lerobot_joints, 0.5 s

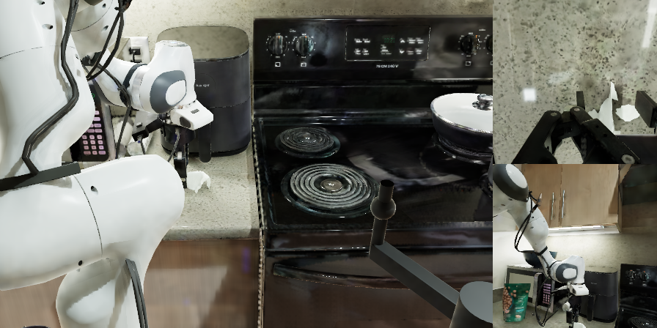R joints 31 32 -39 -121 34 143 60, 565 -85 33, 0 0 -100, 100 0 0, 60. Camera -500 -155 697, 86 -7 -51, -8 -100 0
{"j1.pos": 30.7, "j2.pos": 32.0, "j3.pos": -38.7, "j4.pos": -120.9, "j5.pos": 33.7, "j6.pos": 142.8, "j7.pos": 59.6, "grip.pos": 68}

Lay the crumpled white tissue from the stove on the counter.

{"j1.pos": 38.6, "j2.pos": 19.5, "j3.pos": -48.4, "j4.pos": -123.7, "j5.pos": 21.1, "j6.pos": 135.4, "j7.pos": 67.8, "grip.pos": 100}
